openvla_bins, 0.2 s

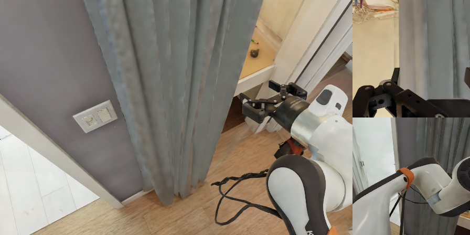R 210 -76 656, -40 -52 75, -90 39 -21, 88. Camera 1857, 0 -47 -88

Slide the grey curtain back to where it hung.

128 128 128 128 128 128 255
